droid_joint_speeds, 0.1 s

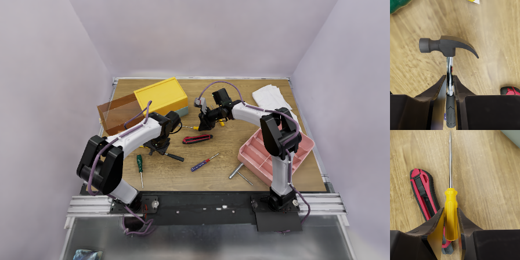R joints 28 121 83 -18 -43 -29, 367 14 54, 3 80 -60, 95 -21 -24, 17. L joints -31 91 61 -66 -19 -101, 225 200 66, 8 34 -94, 94 -35 -5, 8. Camera -111 44 854, 50 -1 -87, -1 -100 0

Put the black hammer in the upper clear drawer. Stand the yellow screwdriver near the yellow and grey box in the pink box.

[0.01, -0.09, 0.08, 0.02, 0.01, 0.01, 1.00, 0.00, 0.01, 0.02, -0.02, -0.01, -0.01, 1.00]
